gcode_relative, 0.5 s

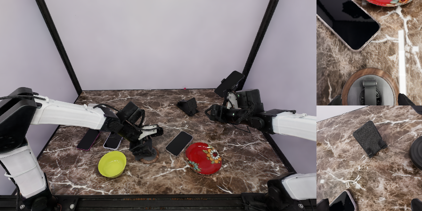R 333 -264 145, 73 35 -58, 15 -92 -37, 95. L 212 43 63, 2 -58 -82, -100 -7 3, 67. Camera -179 -7 635, 76 1 -65, 0 -100 -2

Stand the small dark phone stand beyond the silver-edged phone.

T2 G91 G1 X0.0 Y-0.5 Z16.4 A0.0 B-0.2 C0.1 S25.4
